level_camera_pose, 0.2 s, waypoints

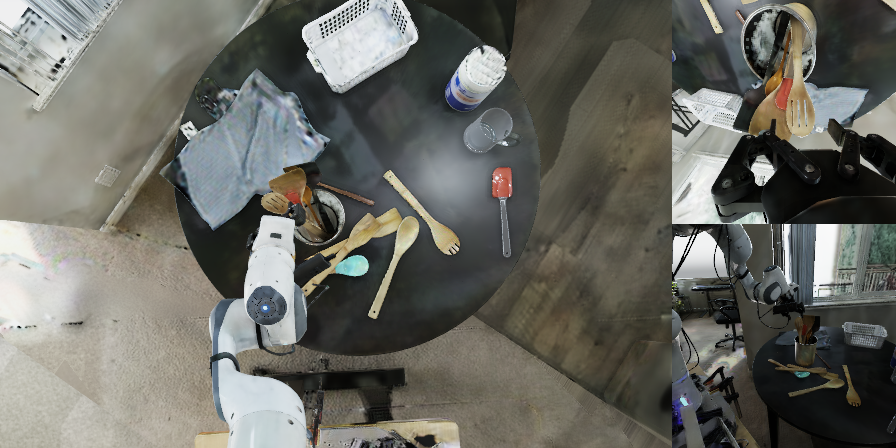R -130 1112 96, -5 85 52, -82 26 -50, 76. Camera 1390, 0 100 7, 100 0 0
R467778274495585552418526450076

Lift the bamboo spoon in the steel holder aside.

R465784279496585553418527450076
